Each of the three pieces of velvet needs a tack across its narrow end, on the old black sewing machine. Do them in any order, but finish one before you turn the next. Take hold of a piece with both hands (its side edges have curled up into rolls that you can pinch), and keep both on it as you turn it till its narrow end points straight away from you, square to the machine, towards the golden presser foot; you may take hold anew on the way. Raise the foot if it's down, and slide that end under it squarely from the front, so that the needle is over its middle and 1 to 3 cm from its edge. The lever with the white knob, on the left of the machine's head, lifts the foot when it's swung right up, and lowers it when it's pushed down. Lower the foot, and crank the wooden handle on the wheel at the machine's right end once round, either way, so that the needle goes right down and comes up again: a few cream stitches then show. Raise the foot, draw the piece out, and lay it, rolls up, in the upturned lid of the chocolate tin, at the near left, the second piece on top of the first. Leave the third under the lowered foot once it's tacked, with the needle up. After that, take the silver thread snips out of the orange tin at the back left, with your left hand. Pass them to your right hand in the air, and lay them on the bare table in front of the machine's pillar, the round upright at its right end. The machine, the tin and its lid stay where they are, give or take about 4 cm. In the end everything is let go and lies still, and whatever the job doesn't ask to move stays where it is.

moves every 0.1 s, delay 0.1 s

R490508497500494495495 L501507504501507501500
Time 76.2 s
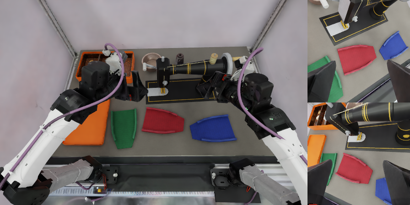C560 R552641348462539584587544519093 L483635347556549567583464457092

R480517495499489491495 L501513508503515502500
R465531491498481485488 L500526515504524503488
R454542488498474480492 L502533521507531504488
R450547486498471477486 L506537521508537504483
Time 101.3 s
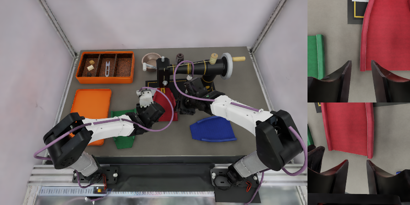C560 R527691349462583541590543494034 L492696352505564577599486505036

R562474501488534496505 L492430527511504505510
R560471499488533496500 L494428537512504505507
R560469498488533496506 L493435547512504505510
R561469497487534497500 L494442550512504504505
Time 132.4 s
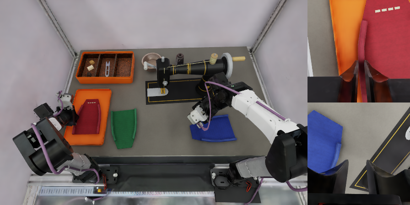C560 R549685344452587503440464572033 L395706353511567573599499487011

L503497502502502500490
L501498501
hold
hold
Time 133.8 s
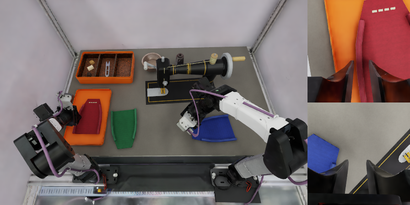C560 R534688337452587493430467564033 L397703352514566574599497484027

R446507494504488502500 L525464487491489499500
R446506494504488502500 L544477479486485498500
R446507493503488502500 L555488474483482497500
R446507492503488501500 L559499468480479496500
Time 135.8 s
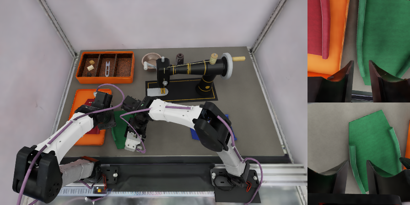C560 R472700324461588471408466519033 L443700335496593536598496521027

L496501500500500504500
L496500500500500503500
L497499501
L497499500
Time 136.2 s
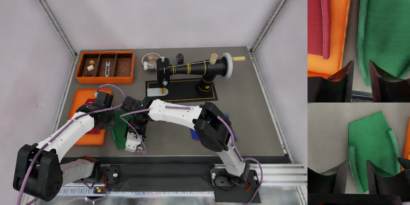C560 R471700323461588471408465517033 L443700335494593536598498521027

L498499500
hold
hold
hold
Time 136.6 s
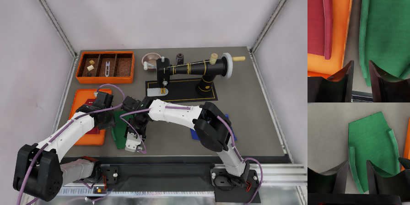C560 R471700323461588471408465517033 L442700335493593536598499521027

hold
R500506499 L500506500
R500511499 L501510500
R501514499 L501513500
R502517499 L501515500
R501517500 L501513501
R500517500 L501512503
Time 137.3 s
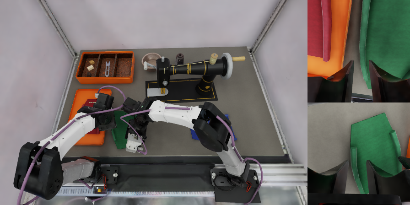C560 R472701323462588471408465517033 L442703334493593535598499521027

R500518500 L501511503
R501517500 L501511502
R501516500 L501510501
R500513500499500499493 L501508501
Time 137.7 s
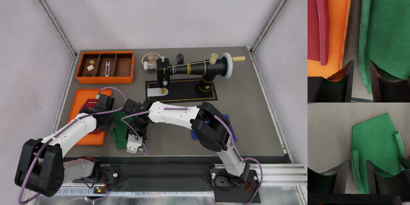C560 R472704323462588471408465517033 L442706335493593535598499521027

R500511500499500499493 L501505501
R501509500499500499494 L501504501
R500506500 L500503500
R500504501 L500503500
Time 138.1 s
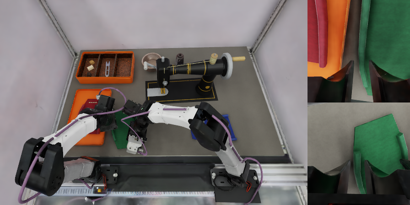C560 R472706323463588470407466517026 L442707335493593536598499521027

R500504501 L500504499
R500504501500500500494 L500503499500499500492
R500503500500500500494 L500502499500499500492
R501502500500500501495 L500501500500499500494
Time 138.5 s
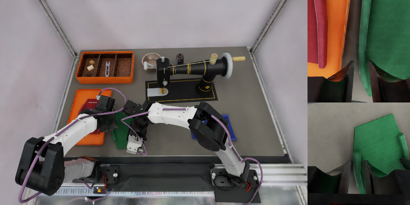C560 R472707323463588470407466517023 L442708335493593536598499521023

L501500501
hold
R500498501
R500497501500500500486 L501499501500499500486
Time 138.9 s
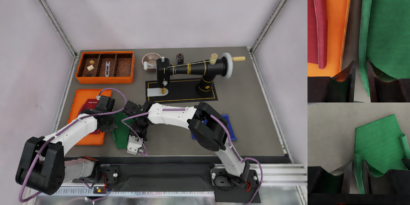C560 R472708323462588470407466517020 L442708335493593536598499521020

R501498501500500500486 L501499501500500500486
R501497501500500500491 L501499501500500500491
R501498501500501500494
R501498501500501500494
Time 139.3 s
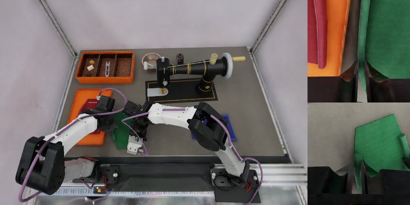C560 R471708323462587470408465516013 L442708335493593536598499521010

R501498500500501500494
R501498500
R501498500
R501498500
R500498500
R500498500
R500498500
R500498501
R500498501
R500498501
R500498500
R500498500
R500498500
hold
R500498501
R500498501
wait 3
R503495501500505500490 L507497501500504499490
R506491502501510501490 L514494503500508500490
R516491501501520502490 L531493509500516499491
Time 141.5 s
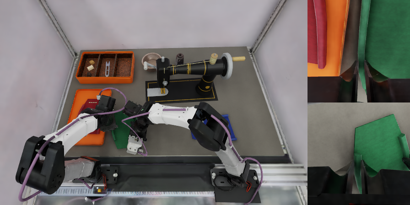C560 R472707323461587471408465518013 L443707335493593536598499520010

R523492502501528503490 L544495514501523499491
R528496501501532503490 L551499516500528499491
R528498502501533502490 L553501517500529500491
R526499503501533502490 L551502516500530500491
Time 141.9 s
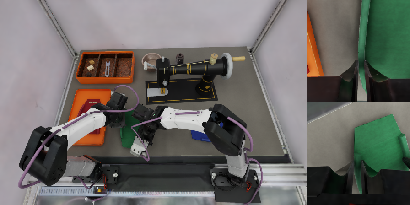C560 R482705320455587479415466539013 L457705339502593536600499498010

R525501503502534501490 L551502516501531500491
R524501504502535501490 L550502515501532501491
R523501505502536500490 L550502514501533501491
R522501507502537500490 L550502514501534501491
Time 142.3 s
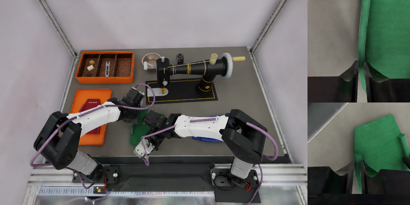C560 R493705318452587492430466563012 L474706343513593533595498469010

R522502508502538500490 L550503513501535501491
R519503508502539501490 L549504512501537501491
R517503509502539501490 L549504512501538501491
R509504507502530500490 L537504510501530501490
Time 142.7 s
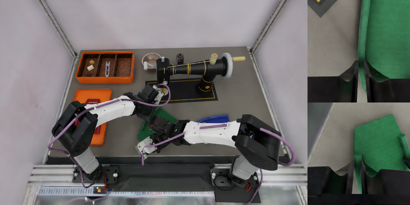C560 R501705317453588508453467582012 L491706347524593528580498440011

R502504505502521500490 L525504508501522501490
R497503504502512500490 L510504503500513501490
R495502503502507501490 L503504502500508501491
R494502502502504501490 L499503501500505501491
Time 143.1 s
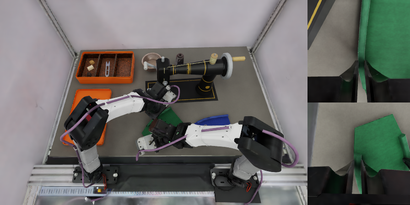C560 R503705317456588517470468590012 L500706349529593523566498425010

R495502502503502500490 L498503501500503501491
R495503502503502500490 L497503501
R496503503503501500490 L497504501
R496503503 L498504501
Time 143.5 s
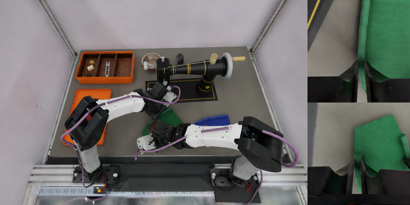C560 R503705317456588518473468591012 L501706348530593522564498423010

R496502504 L498503501
R497502504 L498503501
R498500503 L499502501
R499499503
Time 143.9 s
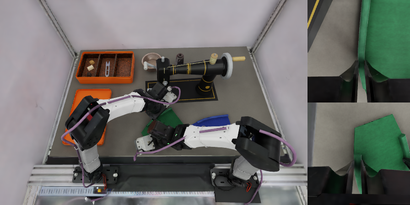C560 R502706317456588519474467591012 L500707349529593522563499423010

R499499502
R499499502
R499499502
R499499502
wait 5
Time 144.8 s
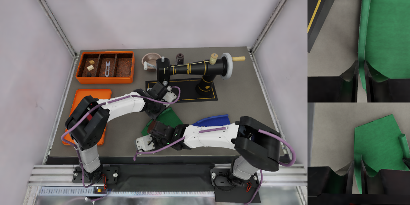C560 R502706318456588520473466590012 L500707349529593522563499422010

hold
hold
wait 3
R499498499500500500514
R500498499
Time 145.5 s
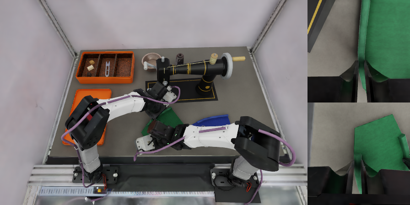C560 R502706318456588520473466590013 L500706349529593522563499423010

R501496498499500499516
R503494497498501499505
R506484493494497500500 L500497499
R510475489490493500500 L500497499
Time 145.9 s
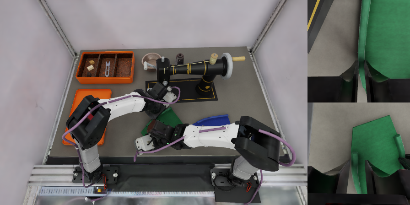C560 R502705319456587521471464589028 L500707349528593522563499422010

R520473489478482509500 L500497499
R527475490467473519500 L501497500
R542485495460471522500 L501497500
R551496491457469521500 L501496500
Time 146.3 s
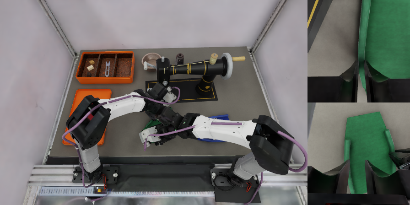C560 R506697324445583504464472589028 L500708349528594522563499422010

R547506489461475515500 L501496500
R536508495466483511500 L501497500
R519503487476489508500 L501497500
R508496478482493506500 L501497500
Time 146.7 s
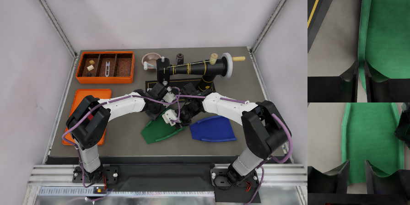C560 R521700333436573475453489587028 L500708349528594522563499422010

R502493471486495504500 L501497500
R499492473487497503500 L501497500
R499493477487499502500 L501497500
R499494478488500501500 L501498500
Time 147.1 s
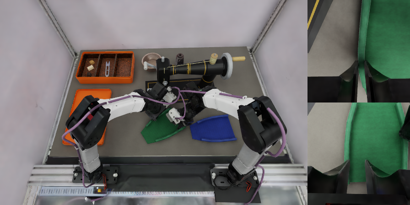C560 R523701332436570468448491585028 L500707349528593522563499422011

R500495481489500501500
R500496486491500500500
R500498491494501500500
R500499495497501499500
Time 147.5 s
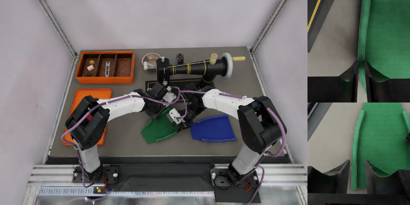C560 R522699328435566463448496585028 L500707349529593522563499422011

hold
hold
R501501501
R502501502
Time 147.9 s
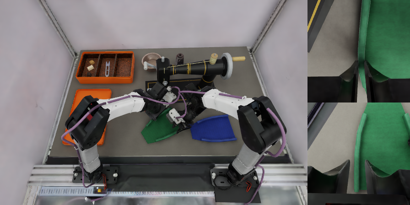C560 R522699327434565461448498585028 L500707349529593522563499422011

R501501502
R501501502
R501501502
R501501502
R501501502
R501501502
R501501502
R501501501
R501501501
R501501501
R501501501
R501507501
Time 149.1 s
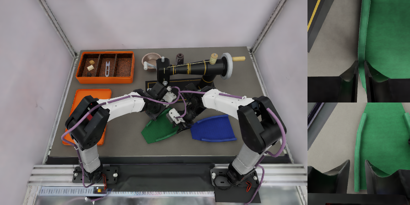C560 R522699327435565461448499586028 L500707349529593522563499422011

R501512500
R501514500
R502517498
R503518497
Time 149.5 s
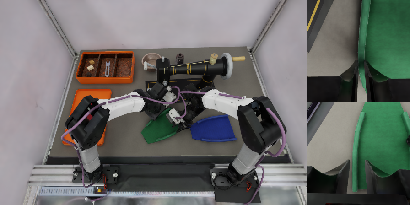C560 R522700328434565463448497585028 L500707349529593522563499422011

R503518497
R503518497
R502517497
R502516497
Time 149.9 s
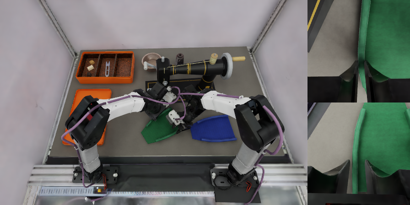C560 R522703328434566463448497585028 L500707349529593522563499422011

R502513497
R503511496
R503509496
R503509496
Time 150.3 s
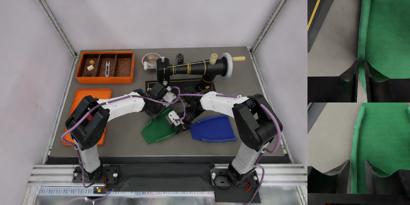C560 R521705328434566463448496585028 L500707349529593522563499422011

R503508496
R503508496498500499491
R503507496498500499491
R502504497499500500493
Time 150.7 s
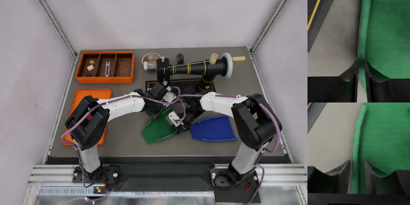C560 R522706327435566462448498585023 L500707349529593522563499422011

hold
hold
hold
R500500499500500500486
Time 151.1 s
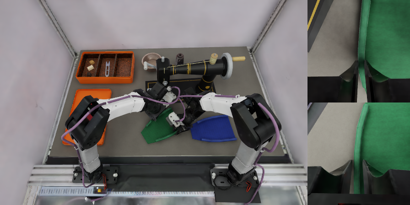C560 R522707327435565462448498585020 L500707349529593522563499422010

R501500500500500500486
R501500498499500499491
hold
hold
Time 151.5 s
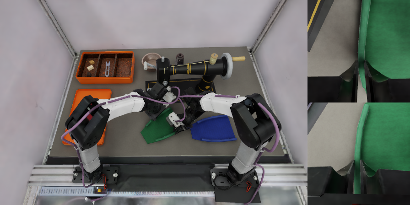C560 R522707327434565462448498586010 L500707349528593522563499423010

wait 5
R496496503500508500491 L503499500500508500491
R491493507500517500491 L505499501500516500491
R483490507500531502491 L509499502500529500491
R476487510501541503491 L512499503499538501491
R473487509501547503491 L513500503499543502491
